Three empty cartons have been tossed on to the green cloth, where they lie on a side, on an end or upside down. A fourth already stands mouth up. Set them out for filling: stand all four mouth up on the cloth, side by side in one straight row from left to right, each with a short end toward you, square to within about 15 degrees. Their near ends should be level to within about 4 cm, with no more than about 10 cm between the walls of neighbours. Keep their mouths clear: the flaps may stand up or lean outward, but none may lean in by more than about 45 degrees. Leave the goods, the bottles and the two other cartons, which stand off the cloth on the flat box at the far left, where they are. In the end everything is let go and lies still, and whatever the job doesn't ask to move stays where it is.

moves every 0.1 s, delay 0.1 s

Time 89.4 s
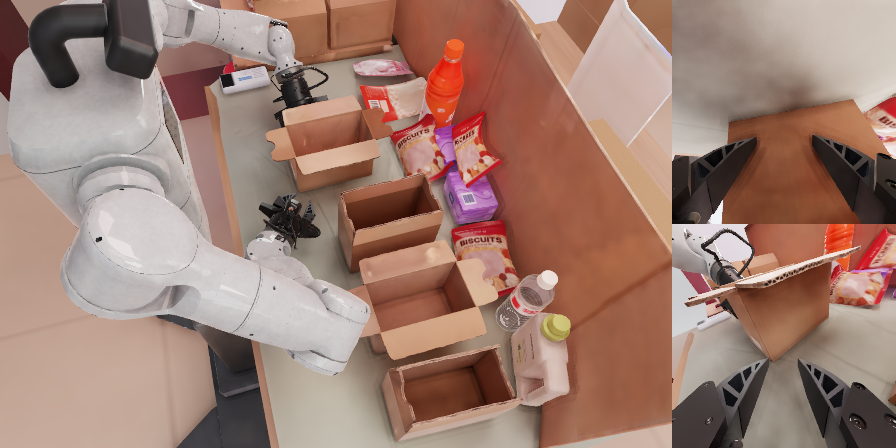C559 R479735407527535589589525463038e496659301 L484737454533563429594482528083e407650467

R499500496499498500500
R500500497499498500500
R500500497
R500500497500498500500
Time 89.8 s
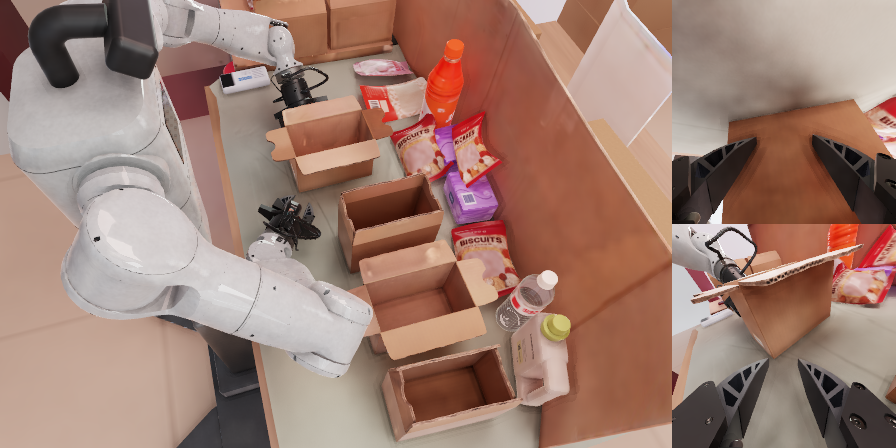C559 R478735406525537590590525465038e497658300 L484737454533563429594482528083e407649468

R499500497
R500500497499499500500
R500499498499498500500
R500499498
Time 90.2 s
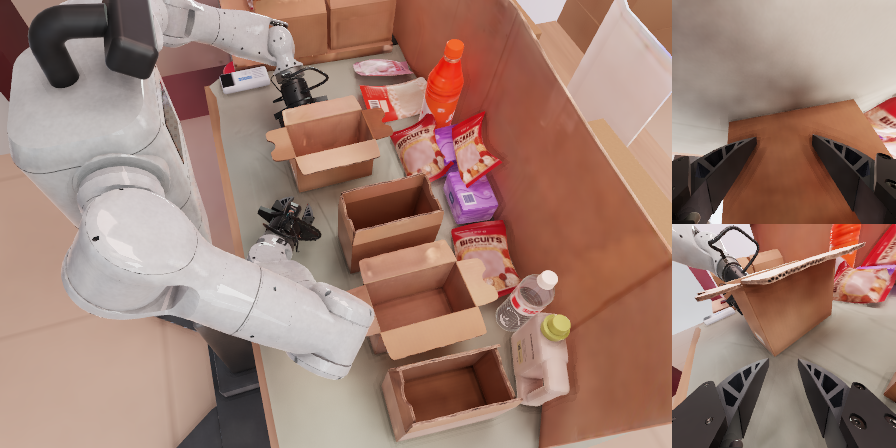C559 R477735405522537590591525467038e497657299 L484737454533563429594482528083e407649468

R500500497500499500500
R499500497499498500500
R500499497
R500499498500499500500
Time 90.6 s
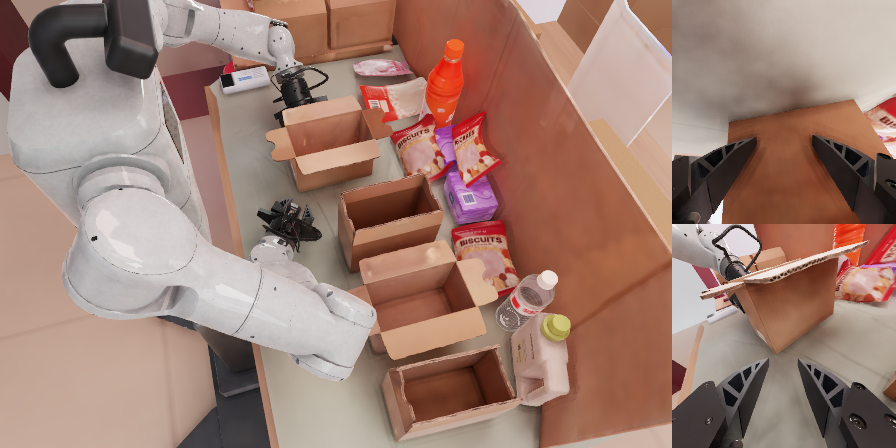C559 R477735404520538590592525469038e498656298 L484737454533563429594482528083e407649468

R499500498
hold
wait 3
L504500495
L508500491
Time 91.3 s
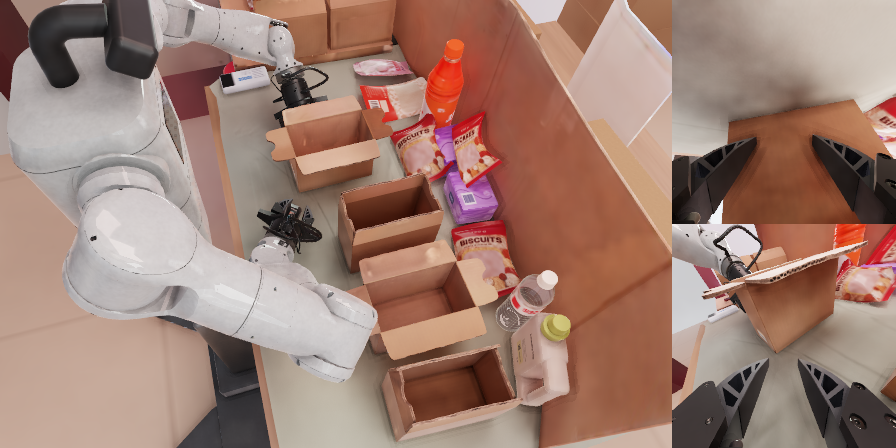C559 R477735404520538590592525469038e498656298 L485736453533563430594482528083e407650467

L510500488
L508500490
L508500489
L509501488
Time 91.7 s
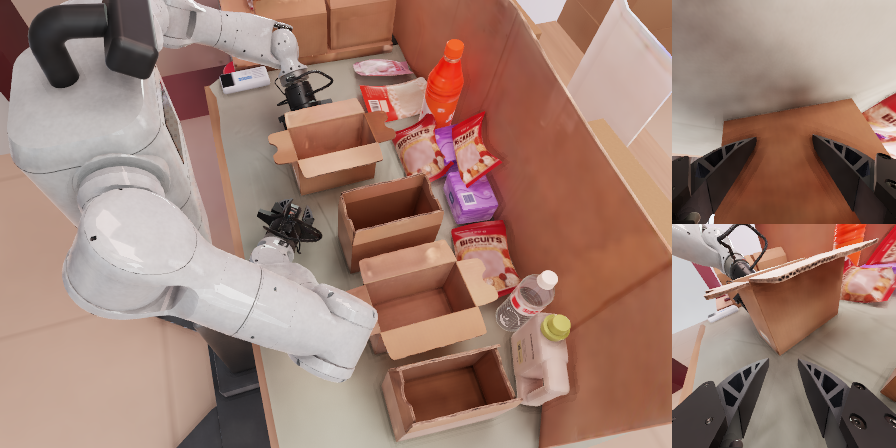C559 R477735404520538590592525469038e498656298 L488736450533563430594482528083e408650467

L511500486
L510500487
L510500488
L509500488
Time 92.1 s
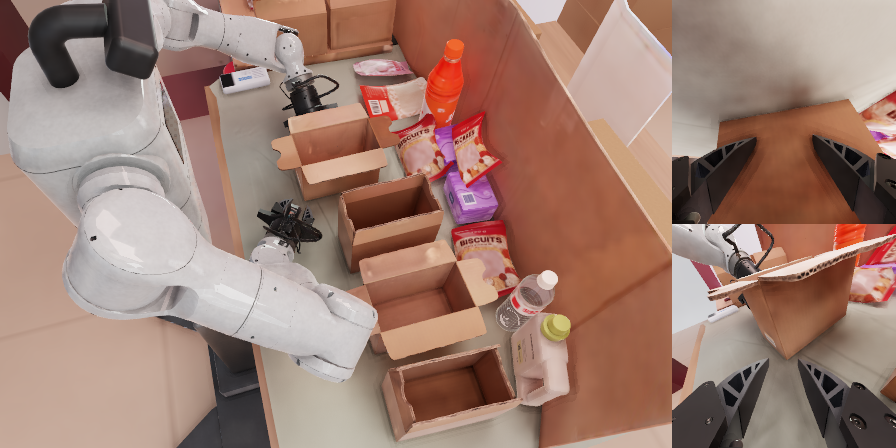C559 R477735404520538590592525469038e498656298 L492737445533563430594482528083e409651466

L509500489
L508500490e507498501
L507500491e507497502
L505500495
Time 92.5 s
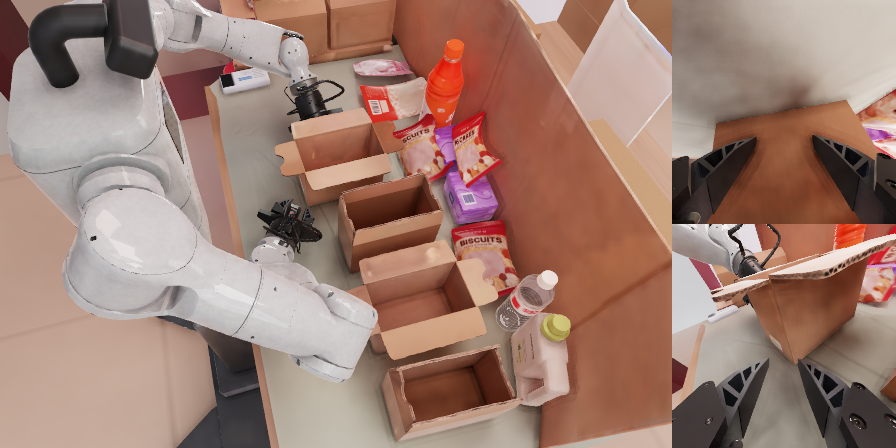C559 R477735404520538590592525469038e498656298 L495737442533562429594482528083e410652466

L505499495
L505500494
L505500493
L505500493
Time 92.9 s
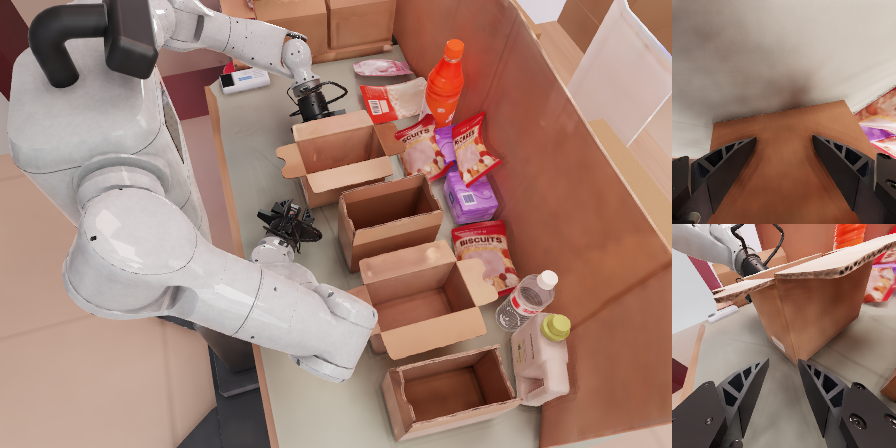C559 R477735404520538590592525469038e498656298 L496736441533563430594482528083e411651466

L504500493
L504500494
L503501495e505497502
L503501495e505496502
